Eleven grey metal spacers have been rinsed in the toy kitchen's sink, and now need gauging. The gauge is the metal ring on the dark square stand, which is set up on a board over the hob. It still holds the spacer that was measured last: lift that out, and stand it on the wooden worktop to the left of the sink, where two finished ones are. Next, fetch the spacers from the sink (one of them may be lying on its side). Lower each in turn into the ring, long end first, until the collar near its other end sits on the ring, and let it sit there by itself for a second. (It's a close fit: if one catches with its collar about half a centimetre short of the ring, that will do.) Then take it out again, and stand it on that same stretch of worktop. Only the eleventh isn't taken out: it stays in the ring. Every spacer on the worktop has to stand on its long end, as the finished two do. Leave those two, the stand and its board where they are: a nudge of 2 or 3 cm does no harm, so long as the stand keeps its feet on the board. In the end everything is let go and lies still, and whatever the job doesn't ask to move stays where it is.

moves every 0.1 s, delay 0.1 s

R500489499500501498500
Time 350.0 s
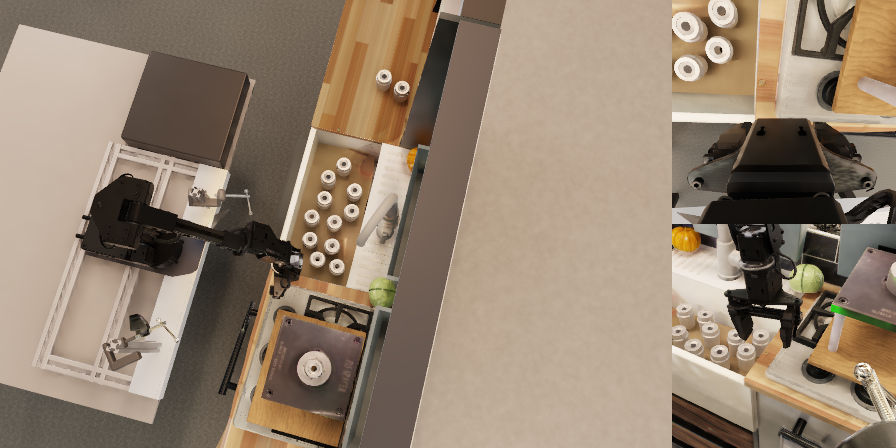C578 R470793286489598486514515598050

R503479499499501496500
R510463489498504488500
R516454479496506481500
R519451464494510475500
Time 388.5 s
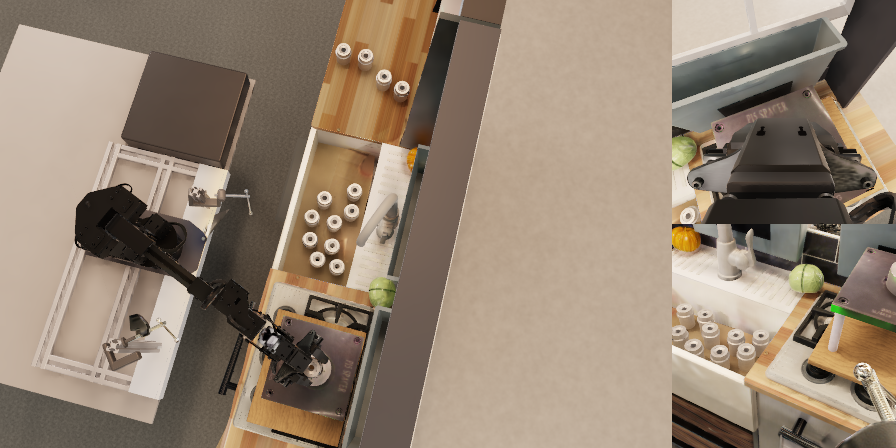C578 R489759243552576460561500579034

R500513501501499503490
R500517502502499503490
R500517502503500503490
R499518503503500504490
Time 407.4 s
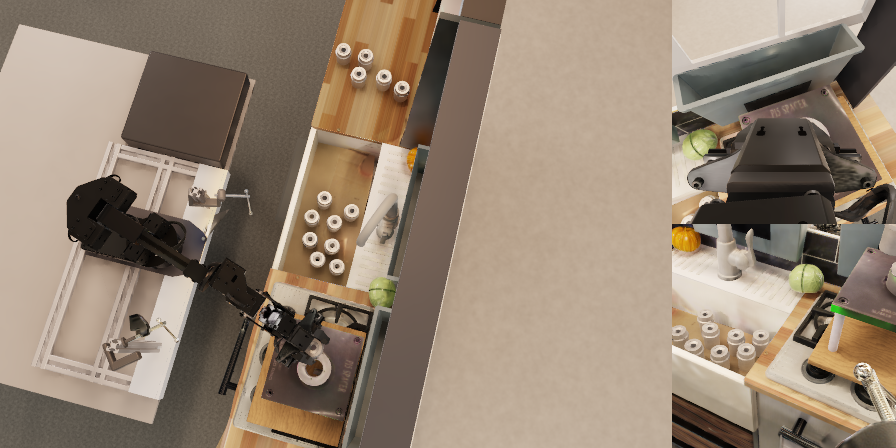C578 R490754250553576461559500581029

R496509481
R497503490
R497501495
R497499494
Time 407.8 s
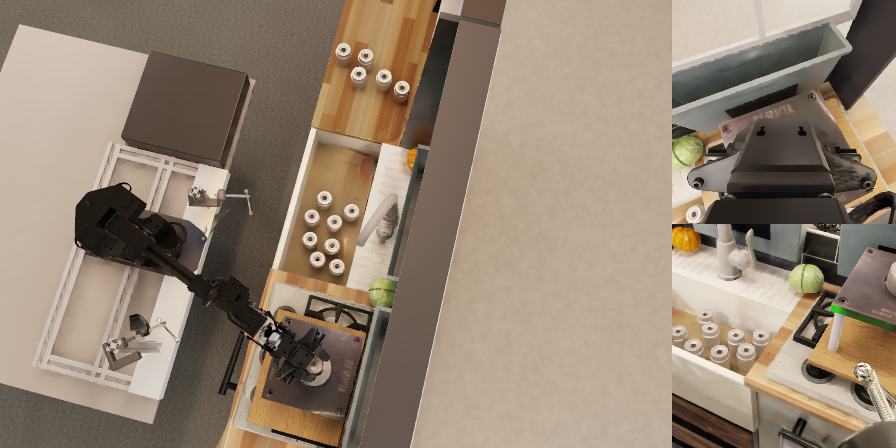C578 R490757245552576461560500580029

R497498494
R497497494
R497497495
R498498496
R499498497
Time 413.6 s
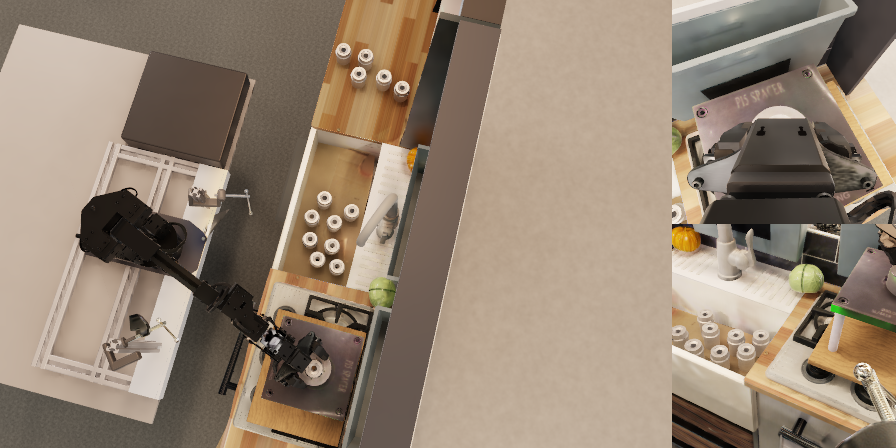C578 R487769243548578460562502579049

R506491497498501496500
R505491497498500496500
R505491496498501496500
R504494497499501497500
R504495499
R501495499
R501495500
R500496500
R500496500
R500497500
R500497500
R500498500
hold
R500499500499500500460
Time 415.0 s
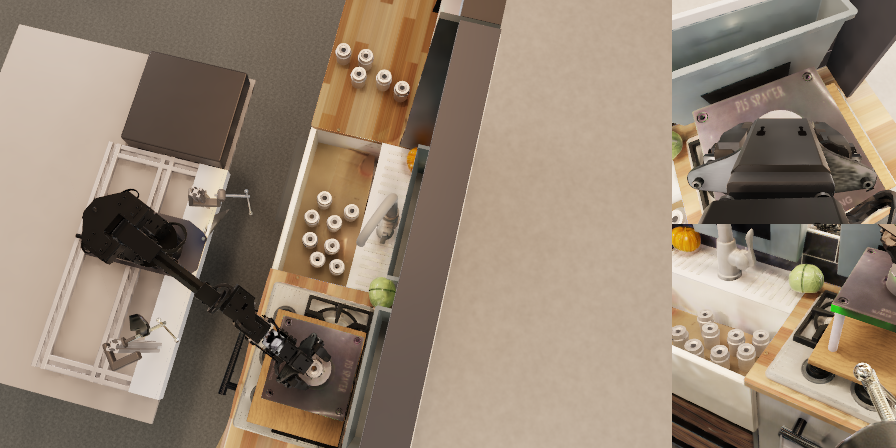C578 R488769242549577460562501578049

R500499500500500500460
R500499499500500500464
R500500500500500500467
R499501500500500501467
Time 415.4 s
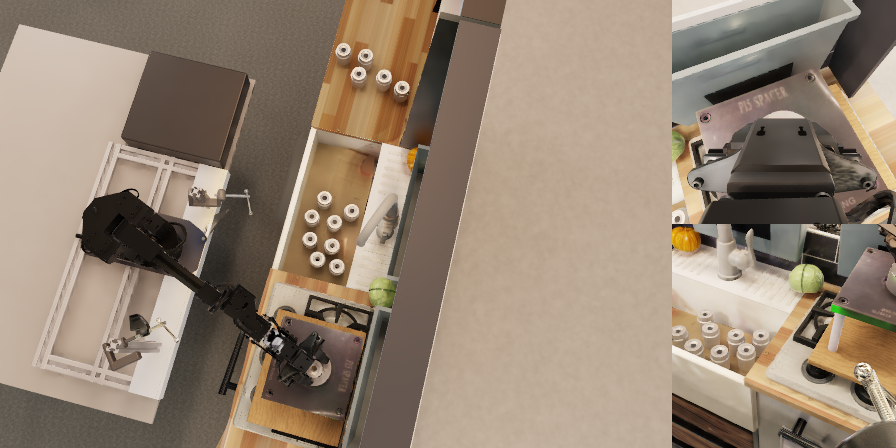C578 R489769243550577460562500578034

R500500500500500500467
R501488500499499499490
R502477501498499497490
R503472501498499497490
R502468502498499497490
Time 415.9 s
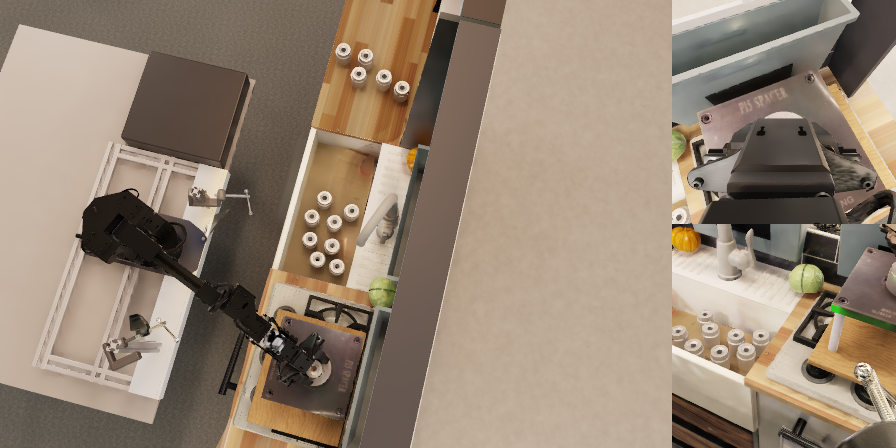C578 R489767243549578461562500578034

R502466504498499497490
R502466505498498497490
R504474525498495497490
R507482544498493497490
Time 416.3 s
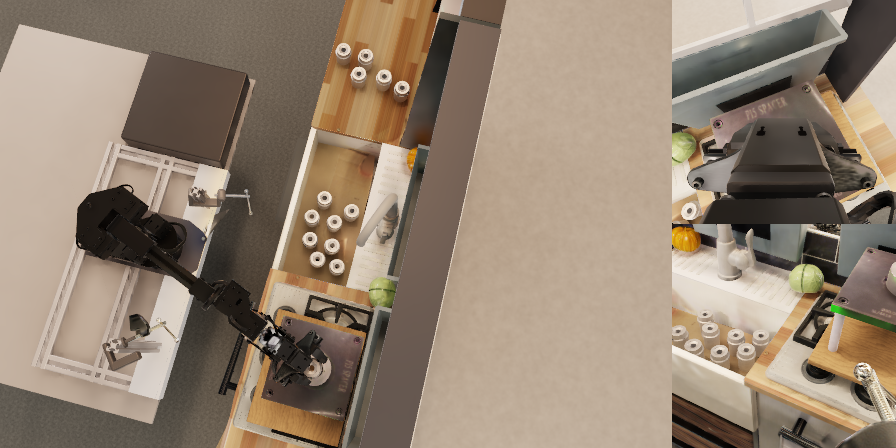C578 R488759244549578461562500579034

R510494565499488498490
R513504575499484498490
R513508577499482498490
R513510577499480498490
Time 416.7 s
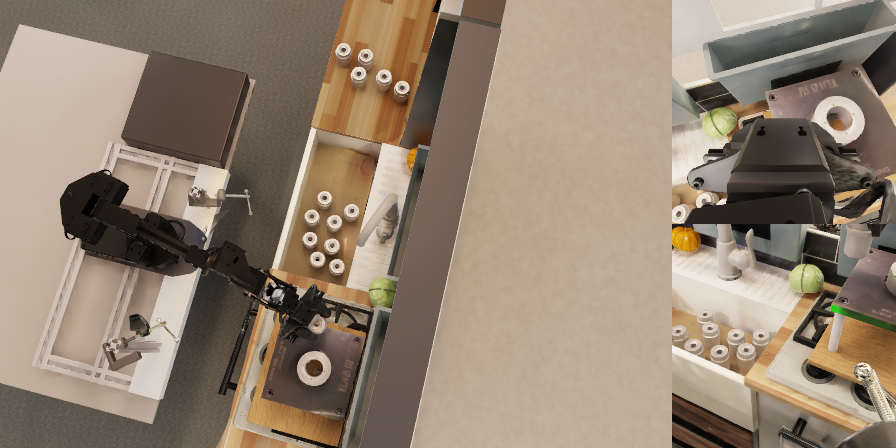C578 R491760265554578468551500586034

R513509576499479497490
R513511577499478497490
R513512577499477498490
R513513577500477498490
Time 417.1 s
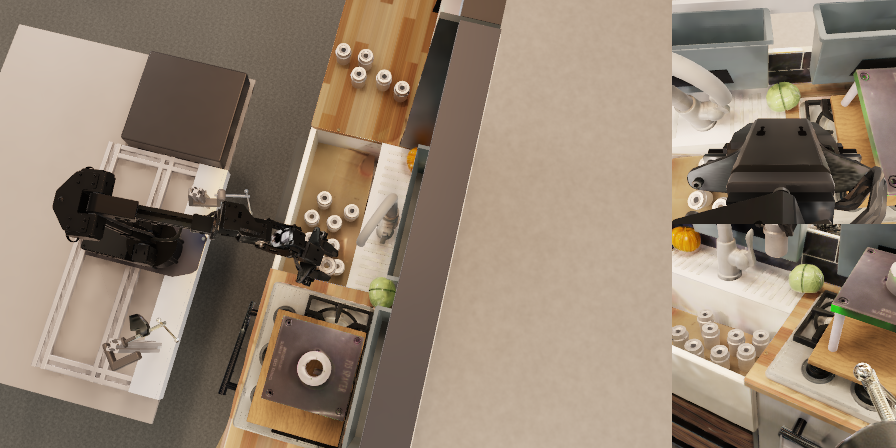C578 R496765291561577481529500596034

R513516577500477499490
R513518577500477500490
R514517577500477500490
R516514577500477498490
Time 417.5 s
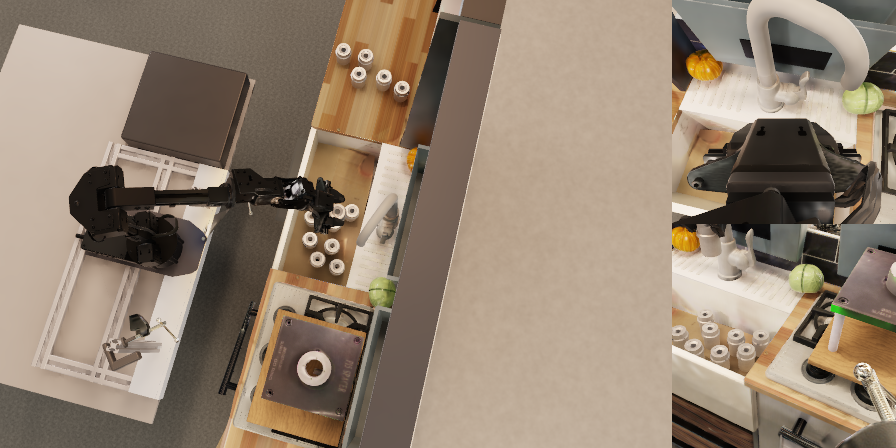C578 R501773317564577499502500600034

R516515577500478498490
R515516577501478499490
R516516576501479499490
R516516575501481499490
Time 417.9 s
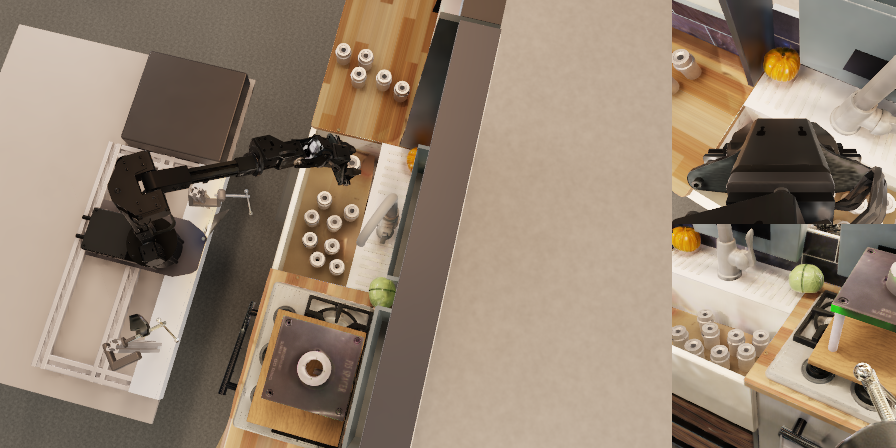C578 R508779343562577516475500597034

R516516572501483499490
R514516570500484499490
R512519564500486499490
R510522559501488499490
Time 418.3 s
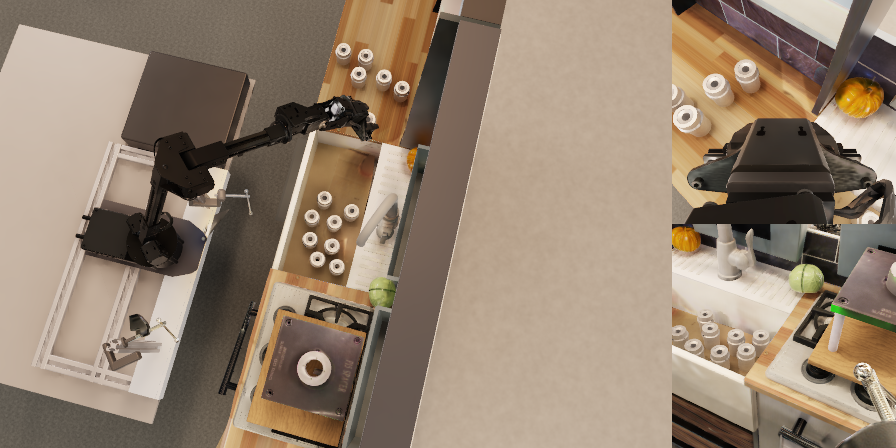C578 R516786368558576529456500590034

R506523543501492499490
R503523530500494499490
R499520516500496500490
R499516508500498499490
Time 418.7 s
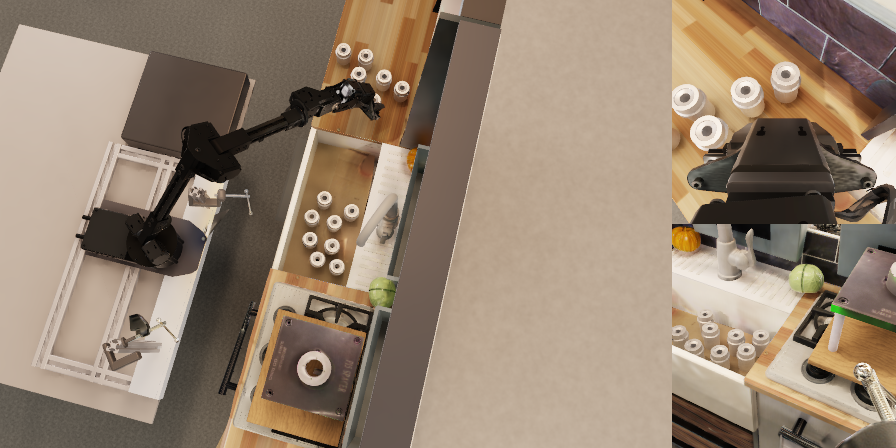C578 R519798381554577533448500585034

R498506506
R498500506
R498497506
R497497506
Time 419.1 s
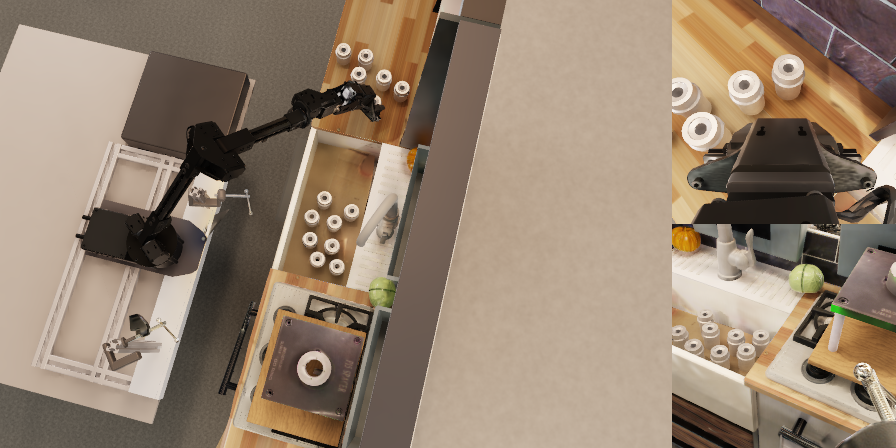C578 R519800381554577534448500585034

R497497506
R498496506
R498498505
R498498504
R500498502
R500498501
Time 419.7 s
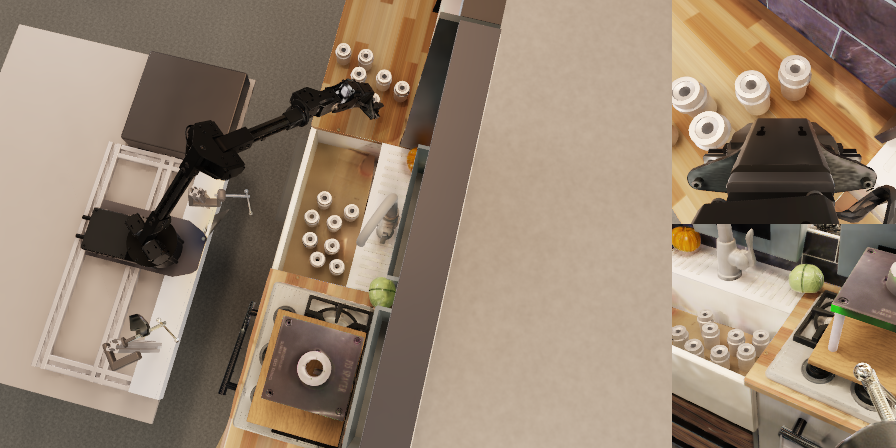C578 R519800382554577534447500585034

hold
hold
R500499500500500500515
R500499500500500500515
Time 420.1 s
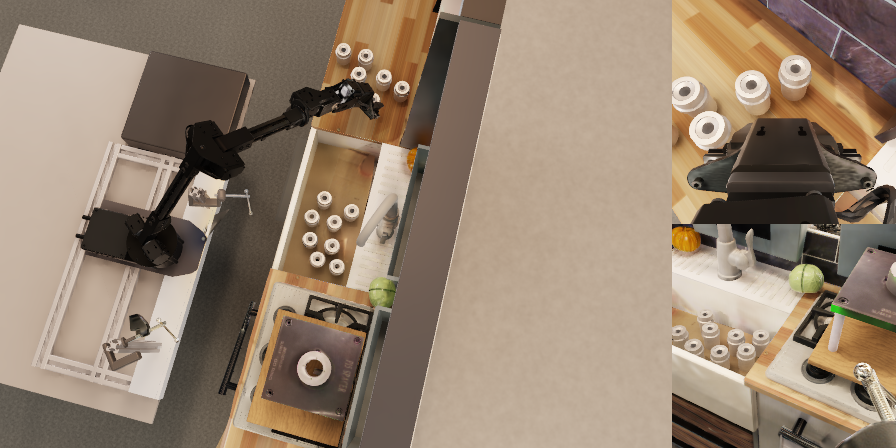C578 R519800382554577534447500585034

R501499500500500500513
hold
R499502500
R499503499
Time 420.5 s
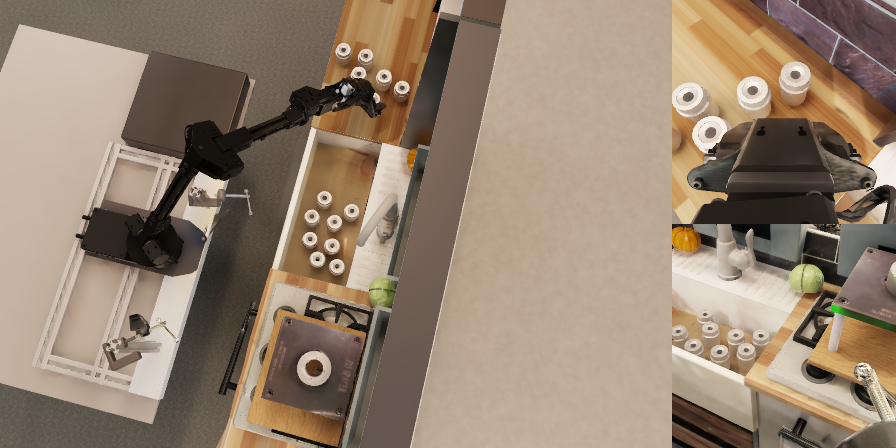C578 R519798383555576535447500585047

R500502499
R498493499499501502500
R498484498
R493478488501505504500
R487477480502508507500
R476488465502514512500
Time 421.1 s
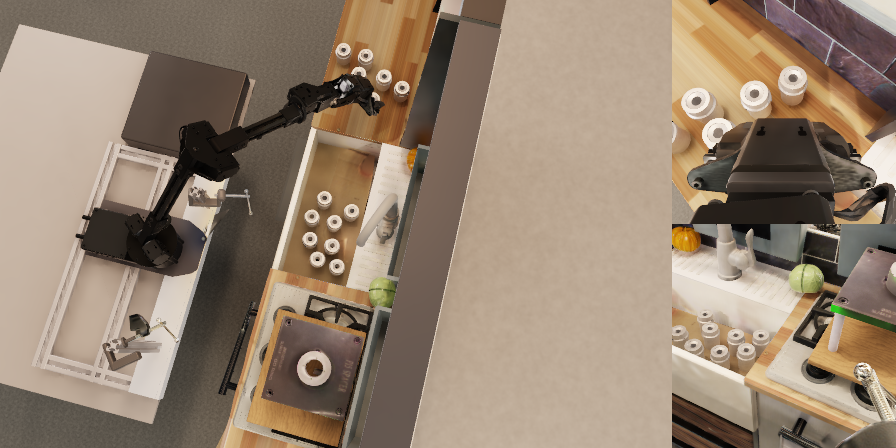C578 R516791380553578533450498587047

R470501452502520516500
R468508446502523520500
R471509442503526522500
R477510440503528522500
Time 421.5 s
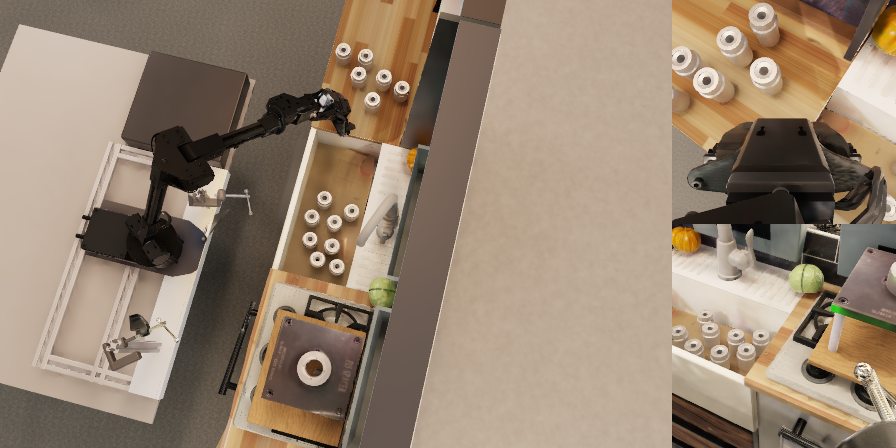C578 R500794365537590523477485596047

R479511440503529522500
R483511441503529523500
R484512441503529523500
R487512440503529523500
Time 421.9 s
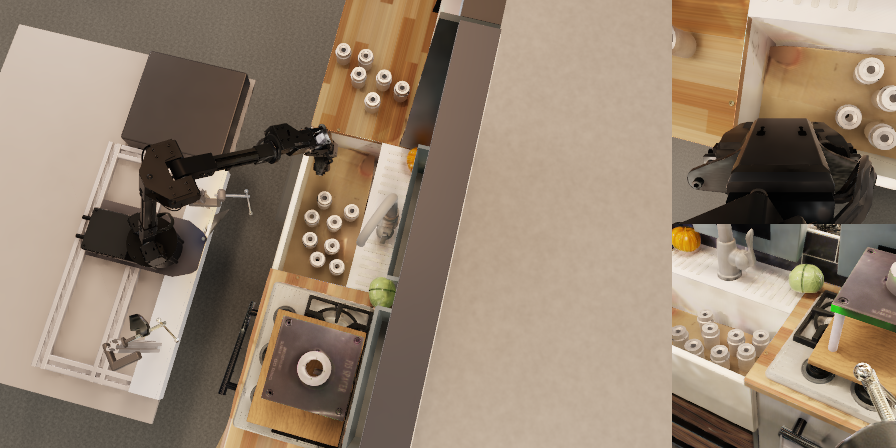C578 R491799346514598517517481597047

R488512439503529523500
R492513435503530523500
R494515432503530523500
R495518432502528521500
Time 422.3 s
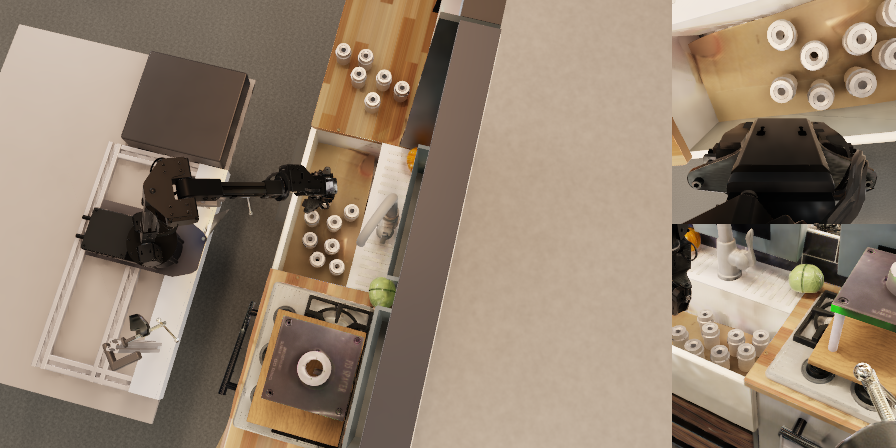C578 R487802326490598519553489584047

R496521433501525519500
R499523446501520514500
R500526458502516510500
R498524475502510506500
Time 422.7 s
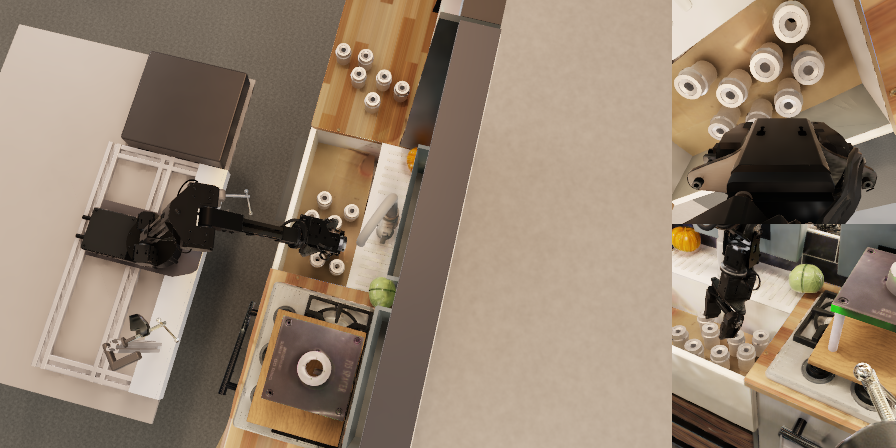C578 R486811308477594525573500569047

R497520487502506504500
R497511493501504502500
R499505494501503501500
R500502494
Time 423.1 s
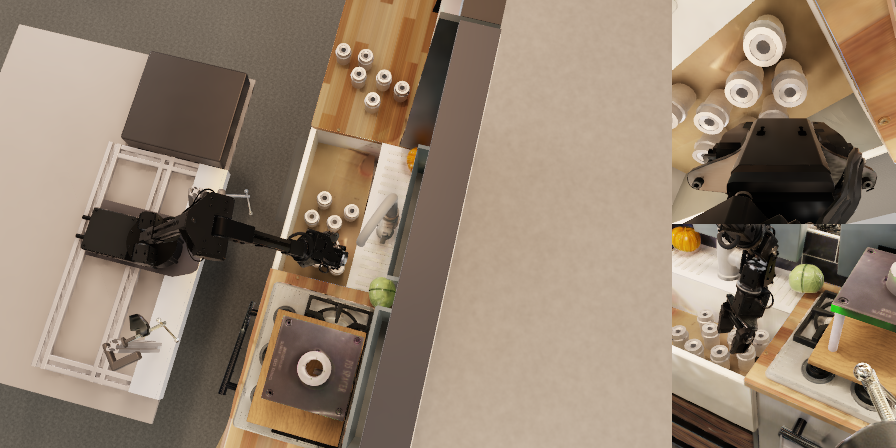C578 R485815306474593526575502566047

R499502494501503500500
R500502494501503500500
R500502494501503500500
R499501495
R500501497
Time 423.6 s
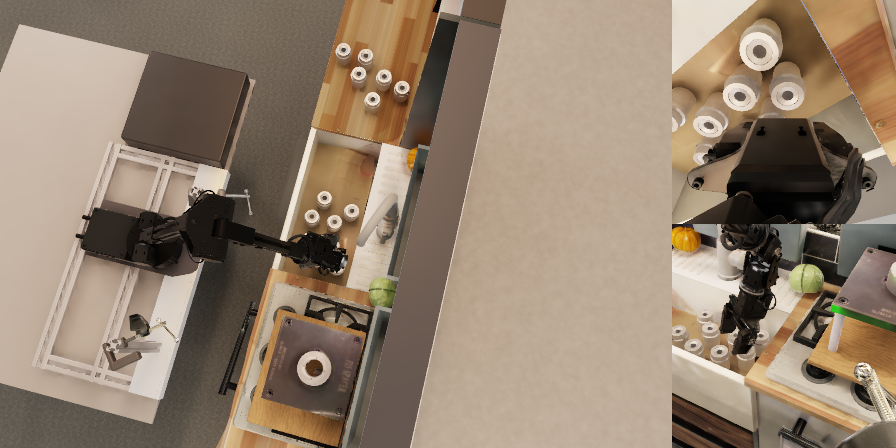C578 R485815304474593528576502565047

hold
hold
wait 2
R498502507
R496505514499500501500
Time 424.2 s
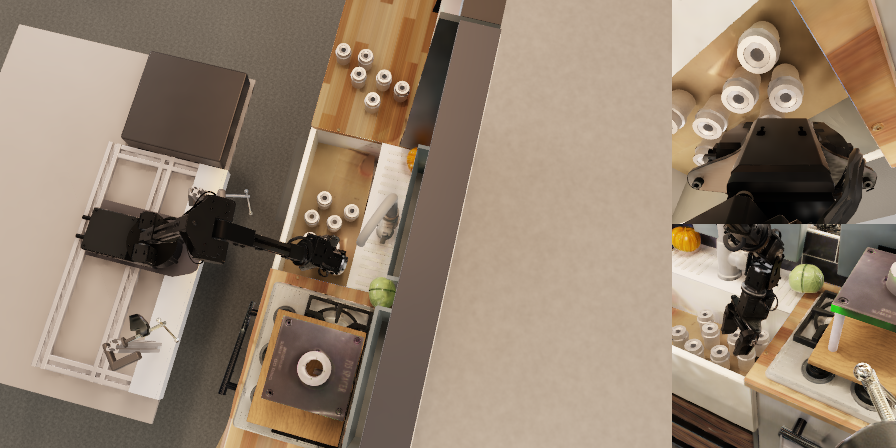C578 R485816304476593528577501564047

R495507518
R494508520
R494510521500497501500
R494512519500496501500
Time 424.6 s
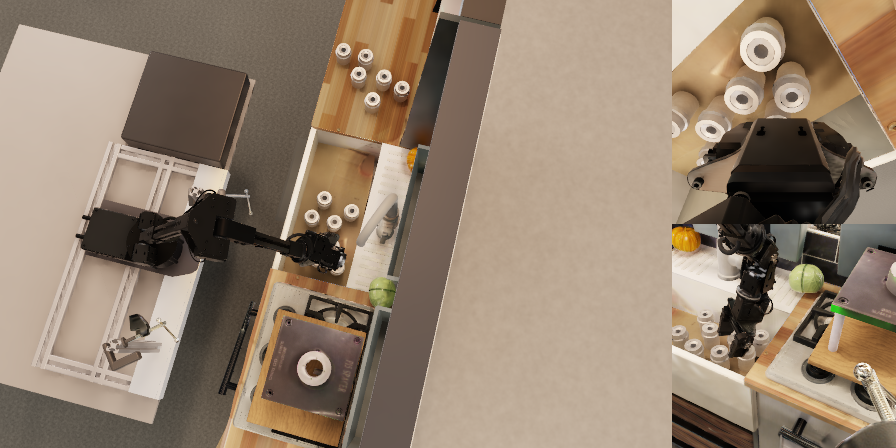C578 R485818308477593528578500562047

R496513514500497501500
R498512510
R498507508
R498503507
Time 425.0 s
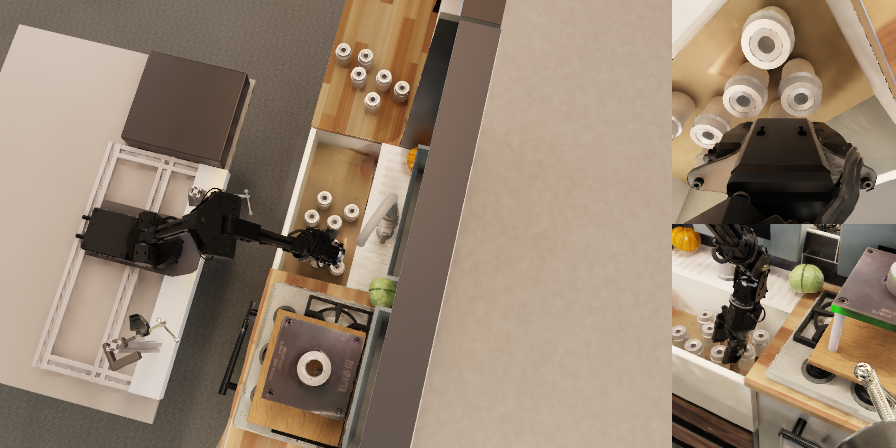C578 R484822309476593528578501562047

R499501507
R500500507
R499500507
R499500508
R499500506
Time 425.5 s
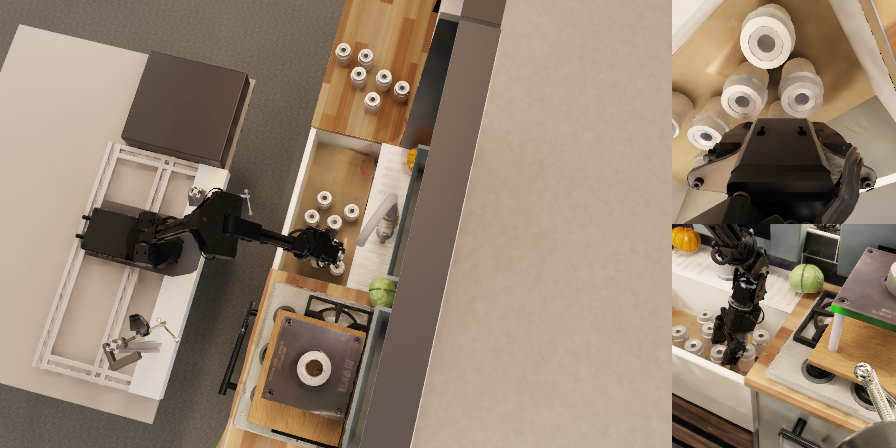C578 R484823310476593528578501563047

R499500503
hold
hold
hold
R500500500500500500460
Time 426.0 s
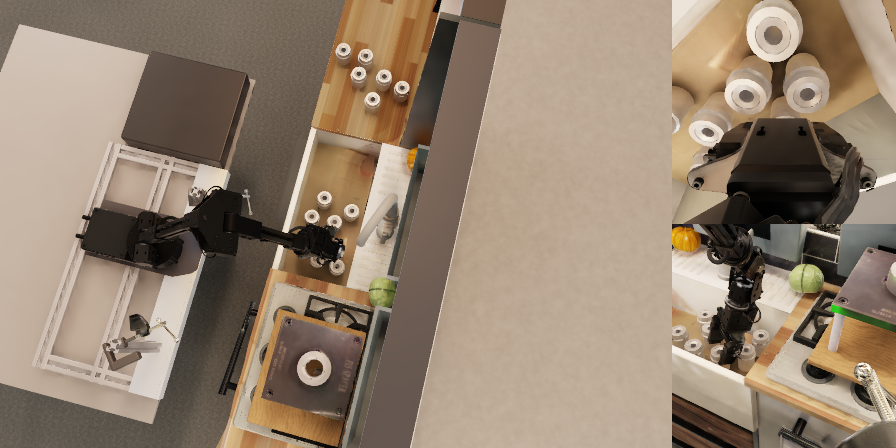C578 R484823311475593528577501564047

R500500500500500500460
R500500501500500500466
R500501500500500500471
R500501500500500500471
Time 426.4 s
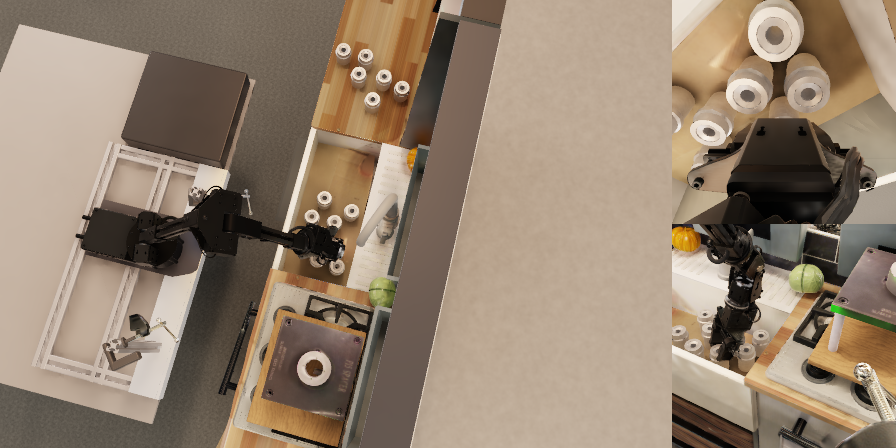C578 R484822311476593528577501564030

R500500500500500500471
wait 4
R501488499
R501475497499500500490
R500465496499501500490
R503456495499502497490
R503447488499507497490
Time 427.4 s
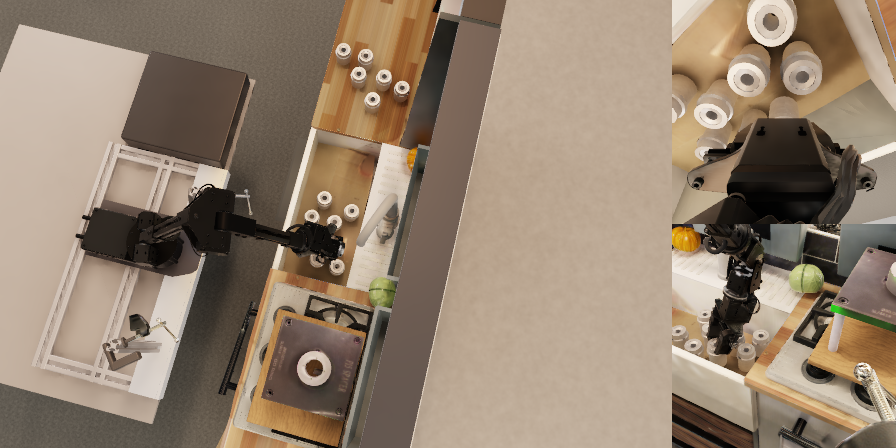C578 R483815311474592528577503564030

R503441480499513498490
R505437470499520497490
R507436458498525496490
R507436452498529496490
